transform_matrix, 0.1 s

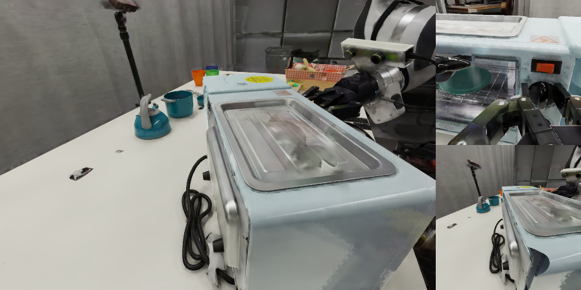R 442 -5 156, 68 70 -19, 72 -69 2, 33. Camera 408 450 336, 40 -76 -51, -90 -44 -4
matrix: 0.118 0.719 0.684 0.442 0.147 -0.694 0.704 -0.005 0.982 0.018 -0.188 0.156; gripper: 0.033

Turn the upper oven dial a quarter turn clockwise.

matrix: 0.141 0.718 0.682 0.440 0.148 -0.696 0.703 -0.007 0.979 0.002 -0.204 0.149; gripper: 0.034
